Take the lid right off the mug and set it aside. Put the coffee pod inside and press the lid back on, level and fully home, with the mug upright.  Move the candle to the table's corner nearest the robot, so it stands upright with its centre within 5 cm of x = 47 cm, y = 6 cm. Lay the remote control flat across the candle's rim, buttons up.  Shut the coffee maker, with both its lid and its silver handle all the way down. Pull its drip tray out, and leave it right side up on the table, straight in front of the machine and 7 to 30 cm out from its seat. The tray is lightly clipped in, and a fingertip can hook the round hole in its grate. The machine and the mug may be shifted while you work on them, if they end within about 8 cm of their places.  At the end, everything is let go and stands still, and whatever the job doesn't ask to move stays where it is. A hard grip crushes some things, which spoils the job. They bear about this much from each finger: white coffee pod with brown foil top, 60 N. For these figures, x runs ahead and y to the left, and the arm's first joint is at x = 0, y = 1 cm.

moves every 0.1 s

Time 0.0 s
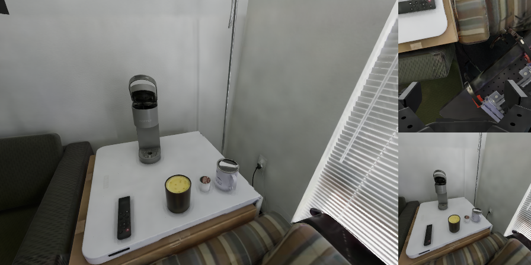C528 R428529293496600500524501403085

R502506504500496500500
R503513508500491500500
R507530519500479500500
R509543527500470500500
R512556535501461500500
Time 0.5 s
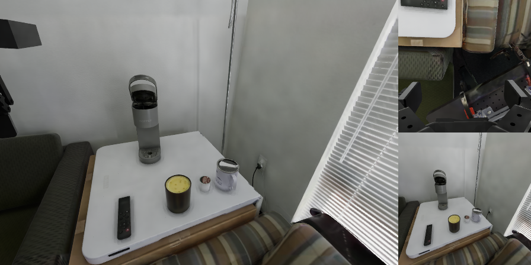C528 R432540301497600500550501413085

R513561537501459500500
R513564539500457500500
R513563539500457499500
R513563538500457500500
R513563537500457500500
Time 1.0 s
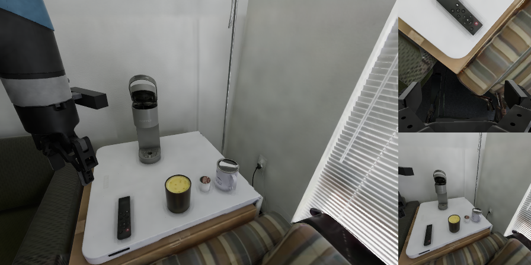C528 R438564317499600500591501458085

R512563537500458500500
R512561537501458499500
R511553532501464500500
R510545528500468500500
R507533521500477500500
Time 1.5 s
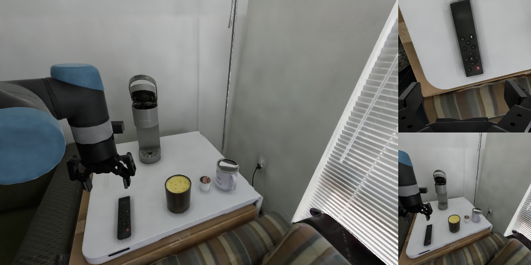C528 R445591334499600500598500521085

R505527517500481500500
R502516509500489500500
R501511506500493500500
R500505502
R499504501
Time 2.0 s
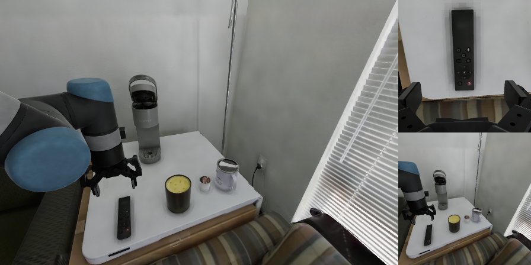C528 R446597338500600501594500535085

R499501500
hold
hold
R499502499
R499502499
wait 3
R499507501499500500477
R498514503499500500477
R498529506500500500479
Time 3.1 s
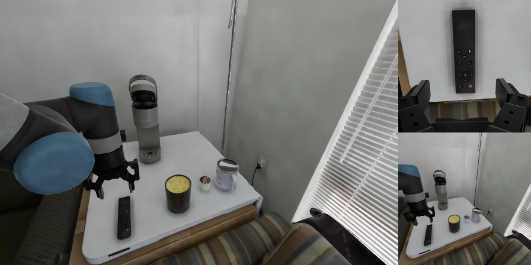C528 R446600339500600500594500535065

R498539509500500500494
R498547508
R498546506
R500539503
R500534501
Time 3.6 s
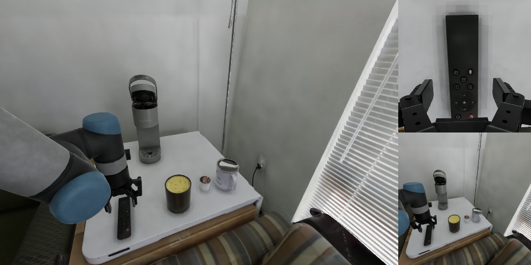C528 R445618341500600500594500535062

R500526500
R500521499
R500513499
R500509499
R500504500
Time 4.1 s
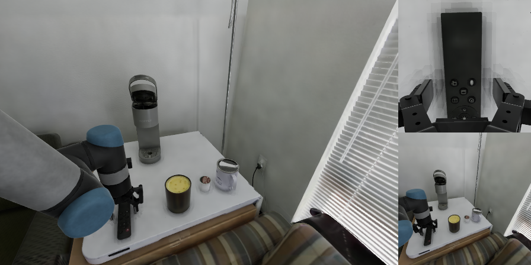C528 R445627341500600500594500535062

hold
hold
hold
R500500500500500500460
R500500500500500500460
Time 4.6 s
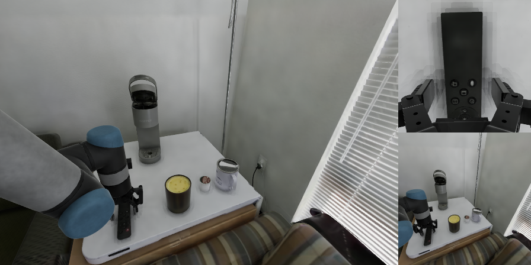C528 R445627341500600500594500535052

R500500500500500500460
R500500500500500500460
R500498499500500500464
R500499500500500500464
R500498500500500500464
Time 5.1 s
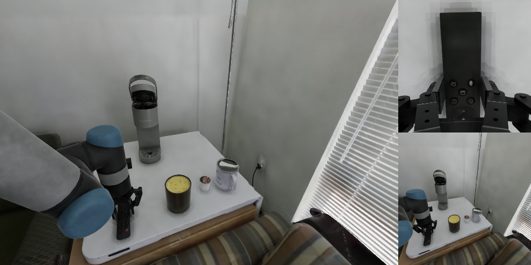C528 R445627341500600499594501535035

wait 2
R500491500
R500482500
R500460500
R500444500
R500433500
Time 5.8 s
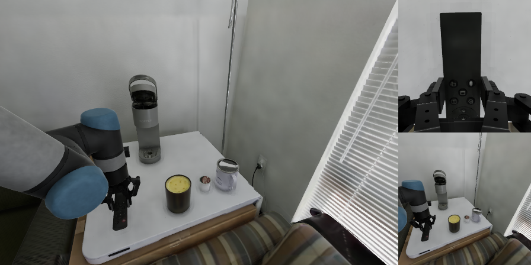C528 R445612341499600499594501535035

R500434501
R507447502
R514459503
R534479506501501500490
R548489509501502500490
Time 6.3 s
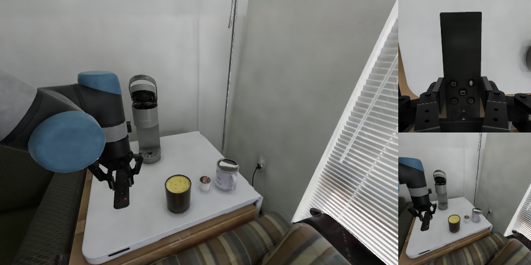C528 R452594342499600500594501535035

R565498512501503499490
R571500513500503499490
R569502512
R563502510500502500490
R546502507
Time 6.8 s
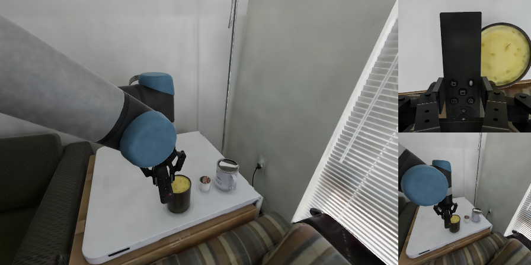C528 R481594347500600500595500531035

R536501506500502500490
R521501504
R515500502
R507501500
R504500500
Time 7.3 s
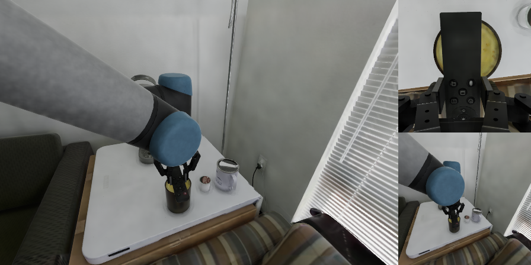C528 R489594348500600500595500530035

hold
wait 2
R500502507
R499505514
R498510520
R499513520
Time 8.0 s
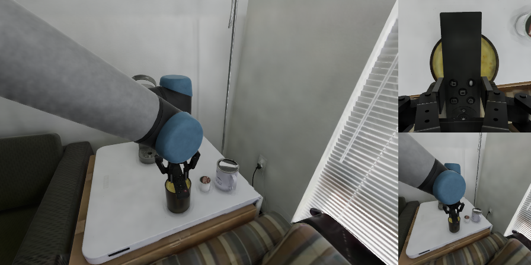C528 R489596353500600500595500530035

R499514514
R499513507
R499509502
R499506501
R499504500
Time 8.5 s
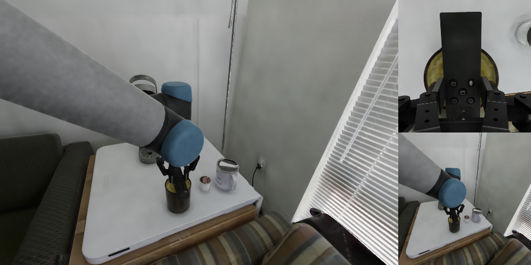C528 R489600356500600500595500530035

R499504500
R499503500
R499503500
R499502500
R499502500
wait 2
R499500500500500500540
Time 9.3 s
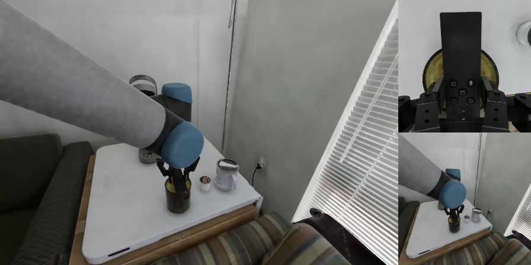C528 R489601356500600500595500530035

R499500500500500500540
R499500500500500500540
R499500500500500500540
R502500491500500500528
R505500481500500500516
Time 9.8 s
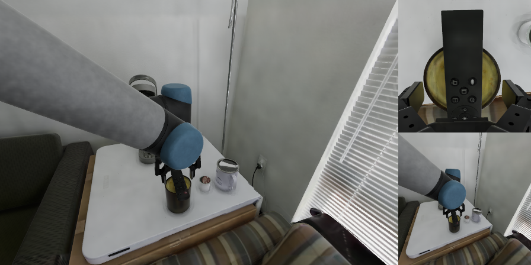C528 R489602354500600500595500530082

R507502474
R508504475
R505515485
R503524494
R500525502
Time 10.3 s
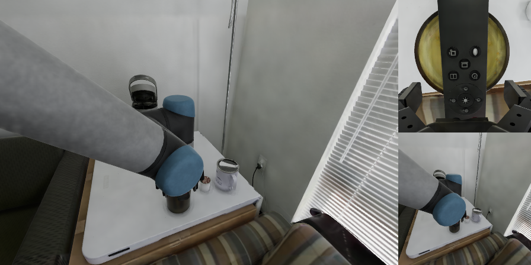C528 R491608347500600500595500530084

R499520504
R498511506
R498505507
R500500505
R501500503
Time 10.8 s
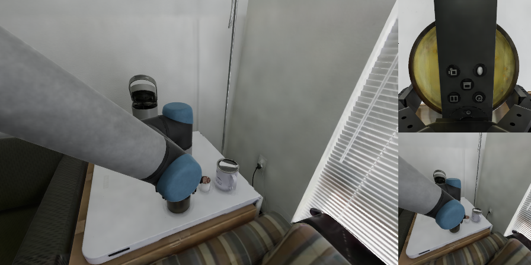C528 R490612349500600500595500530084

hold
hold
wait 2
R501499501500500500460
R500499500500500500460
R500500500500500500460
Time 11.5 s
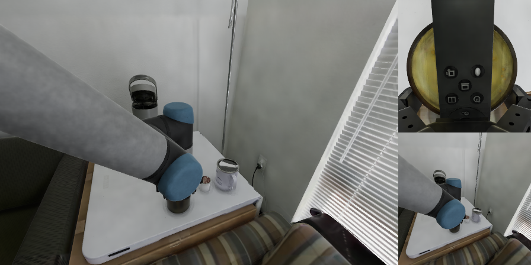C528 R490612349500600500595500530080

R500500500500500500460
R500500500500500500460
R500499500500500500460
R500495500
R500490500
R497482499
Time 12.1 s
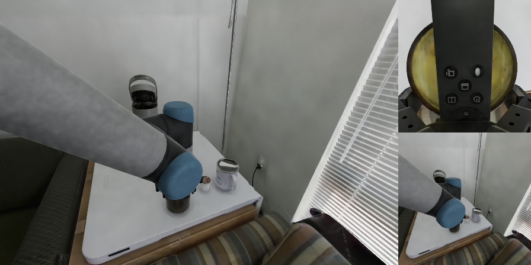C528 R490611349499600500595501530080

R495475498
R486478494
R479485491
R464493484
R455495480
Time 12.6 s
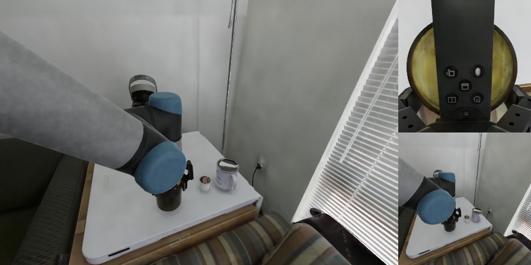C528 R480605344499600499595501530080

R441496473
R436496471
R433496470
R434497471
R445498476
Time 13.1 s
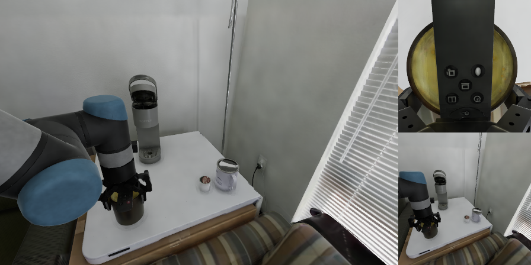C528 R451605331499600499595501530080

R455499480
R471505487
R479511491
R490515496501500500460
R495515498500500500460
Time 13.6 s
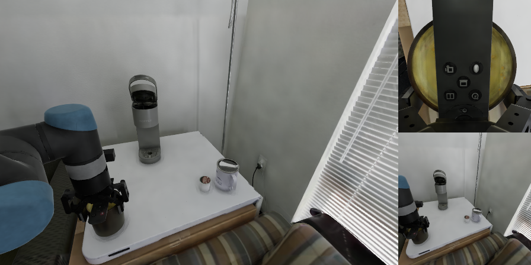C528 R440609326500600500595500530078

R499511499500500500460
R499507499
R500503499
R499503500
R499503500
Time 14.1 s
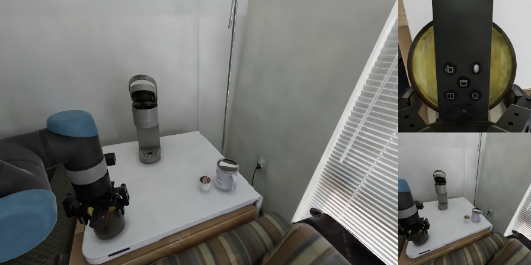C528 R440611326500600500595500530078

R499503500
R500502499
R499502499
R499501499
R499501499
R499501498
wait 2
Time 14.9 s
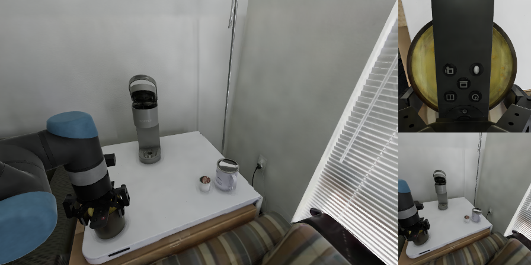C528 R440612326500600500595500530078

hold
hold
R499500499500500500514
R499500499500500500507
R500492496500500500507
R502484493
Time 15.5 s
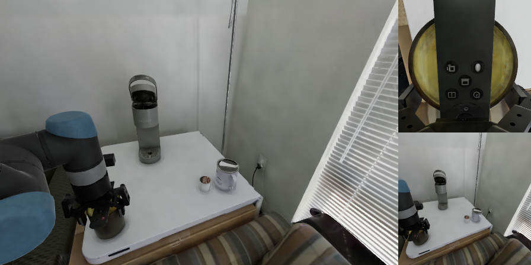C528 R440611325500600500595500530085

R502463493
R502448495
R503437507504501501500
R505436519508502501500
R507442541516505502500
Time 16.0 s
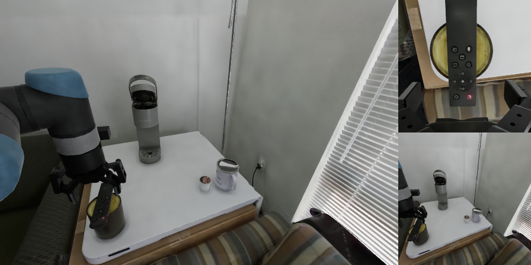C528 R440588328498600506596500528085

R508448555521507503500
R510454567525508504500
R510454568526508504500
R511454569526508504473
R510454568526508504473
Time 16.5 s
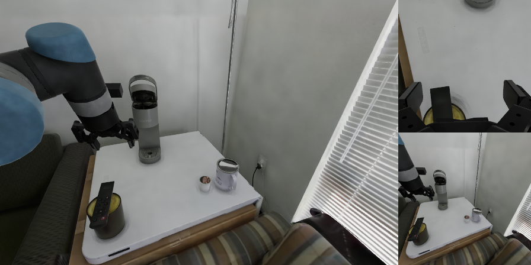C528 R444569354495592540599498517083

R510458563524508504475
R508462557522507504490
R507471544517505503500
R505477535513504502500
R503485521508502501500
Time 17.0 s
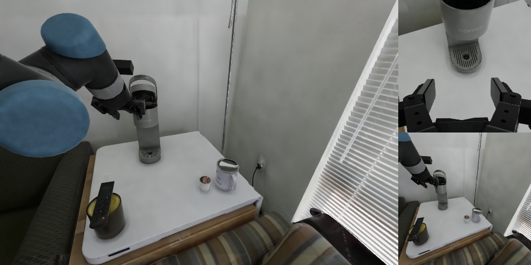C528 R447554378495574567600501506058

R502489514505501500500
R501494506
R501496504
R501497502
R501498502
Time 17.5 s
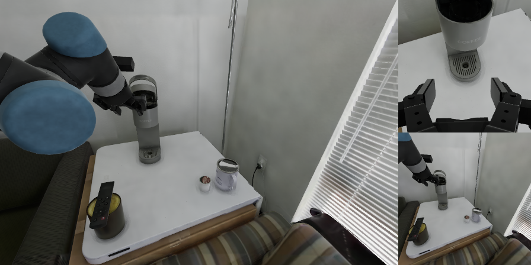C528 R447552380496572569600500506058

R501499501
hold
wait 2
R500493507501497501460
R500487513502493501460
R501472529504484502460
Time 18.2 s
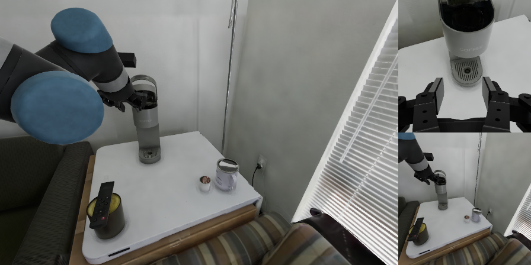C528 R447549383491571570599501512033

R501462540506477503460
R502451551508471504474
R502448553509470504485
R502448555509470503500
R501449555509470503500
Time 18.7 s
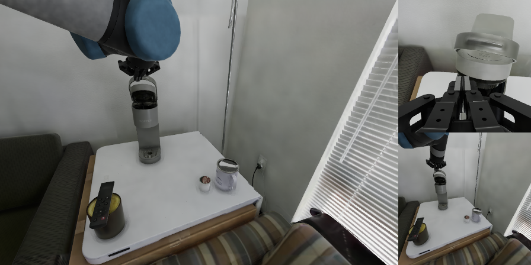C528 R448526406456561566584502554001

R497464554506477503500
R495476553505483502499
R491493548502493501499
R491499543501496500499
R492511528
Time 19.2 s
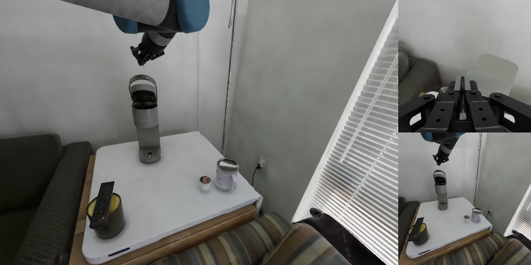C528 R445518428443556560572500569001

R496517517
R500524498
R503527487
R505526476
R506522473
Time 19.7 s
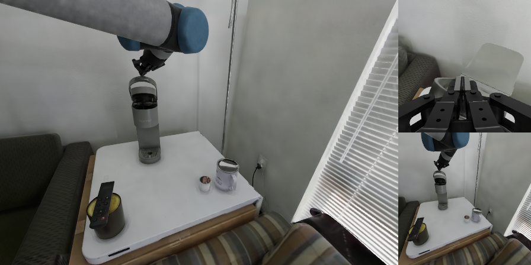C528 R446529426442556559572500570001

R507520472
R506522474
R506525477
R505526479
R505524481
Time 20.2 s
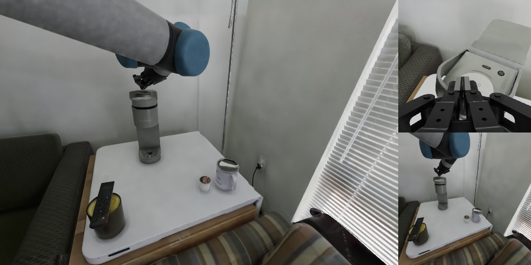C528 R448539416442556559572500570001

R504522482
R503520487
R502519491
R501515495
R500514497
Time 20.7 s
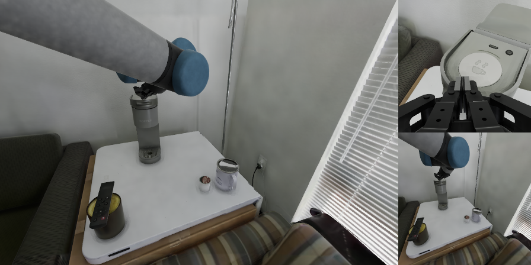C528 R449548411443556560572500570001

R500510498
R500508499
R500506498
R500507498
R500506498
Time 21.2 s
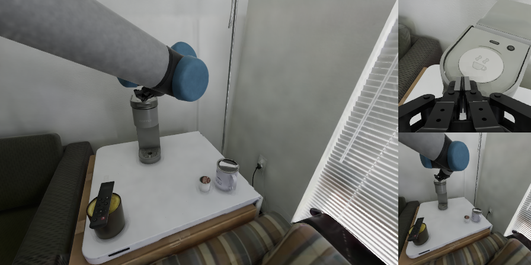C528 R449550411443556560572500570001

R500504499
R500503499
R500503499
R500502499
hold
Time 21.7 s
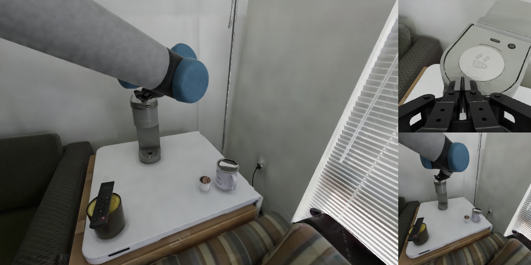C528 R449550411442556559572500569001

hold
R503496494
R506491489
R516493481
R524497476
R523513479
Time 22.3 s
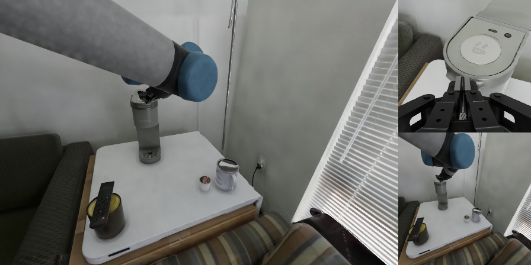C528 R455550404442556559572501569001

R517525485
R506548496
R501562502
R496575506
R495576507
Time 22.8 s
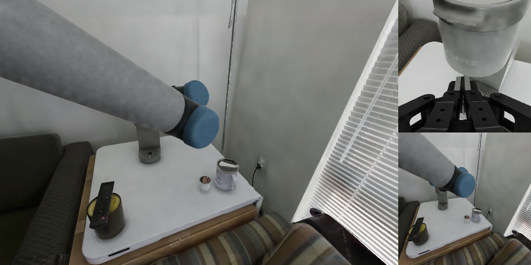C528 R458574403443556560572500569001

R492577511
R490576516
R484568526
R481560534
R481545536
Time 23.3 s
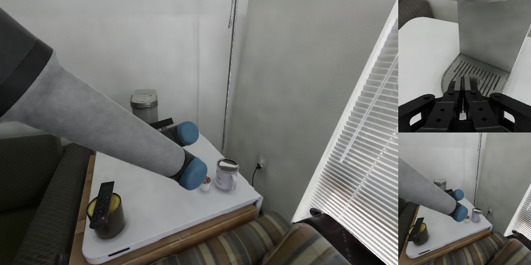C528 R452606413442556559572500569001

R483534532
R487521524
R490515519
R495509512
R497505509
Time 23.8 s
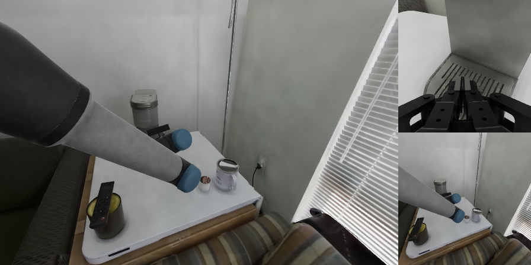C528 R447615422442556559572501569001

R499501504
R499499503
R500499502
R500499502
R500498502
R500498502
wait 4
R499503502
R497507503
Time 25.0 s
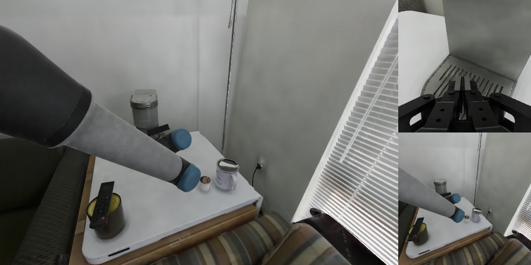C528 R447616423442556559572500569001

R497510503
R498509502
R499507502
R499506501
R499506500
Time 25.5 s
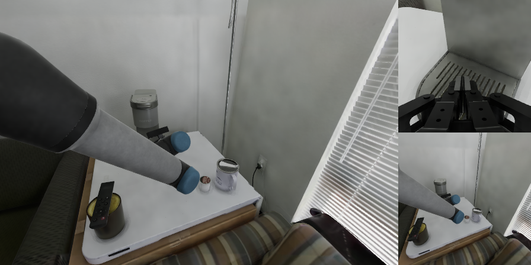C528 R446619424442556559572500569001

R500506499
R500504498
R501502497
R501501495
R502500494
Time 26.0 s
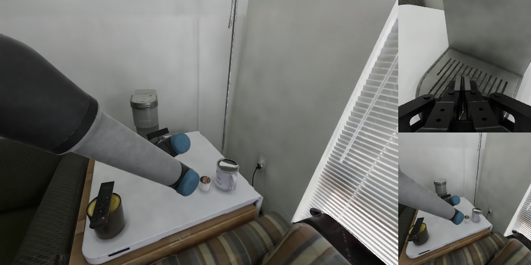C528 R446621423442556559572500570001

R502500493
R503500492
R503499490
R503499488
R504499483
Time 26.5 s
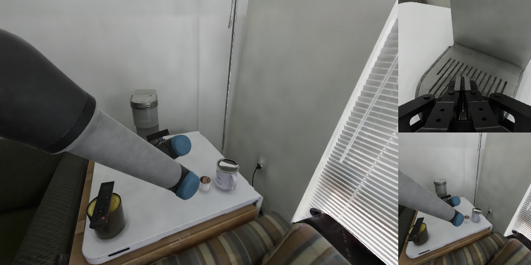C528 R447621420442556559572500570001

R506499478
R508499471
R509499467
R509499465
R509499465
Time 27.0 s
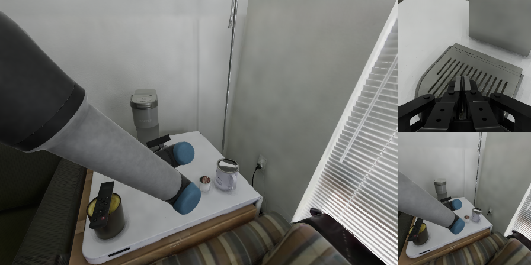C528 R450621407442556559572500570001

R508499468
R507499470
R505499478
R503499484
R501499492
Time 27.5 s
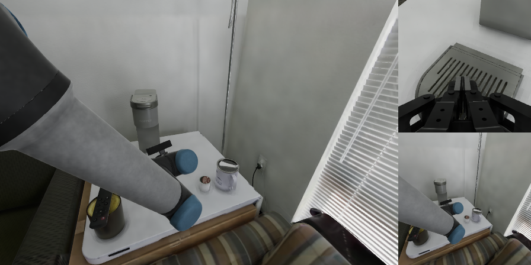C528 R453621397443556559572500570001

R501499496
hold
hold
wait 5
R500492499
R500485500
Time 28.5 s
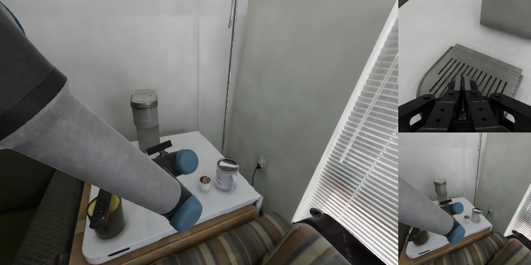C528 R453619396442556559572500569001

R508470497498499498499
R516461495496498495499
R534456490491496489499
R548459487488494485499
R560461484485492482499
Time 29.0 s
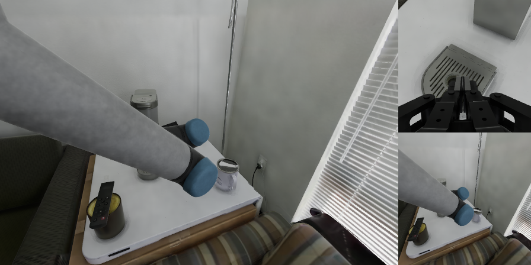C528 R466603392448570548568500574001

R562462483485491482499
R565466482485491481521
R568471481485491480521
R571480480486491480520
R572488481487492480507
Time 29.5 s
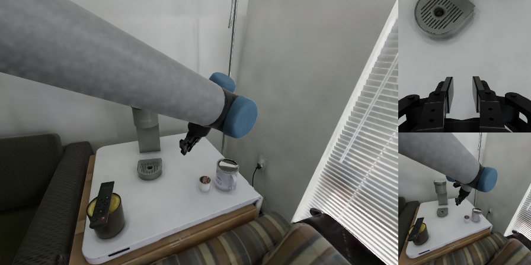C528 R493590384466591525557500582022

R573497480488492481500
R572503480488492481500
R564505482490492483500
R556506484491493485500
R542505489494495489500
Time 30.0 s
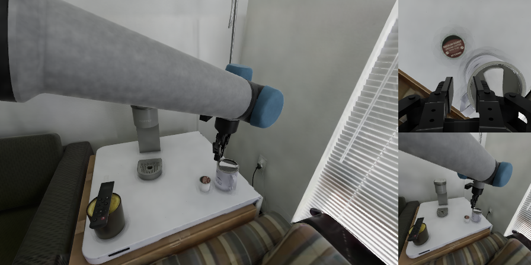C528 R525590374493600504546500589021

R534505492495497492500
R520504496497498495500
R514503497498499497500
R506503499
R503503501
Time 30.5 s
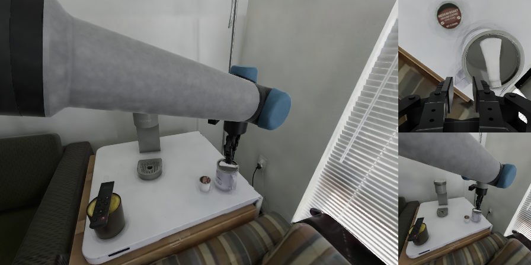C528 R533590372500600500544500590021

R501503501
R501503501
R500502501
hold
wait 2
R497507502
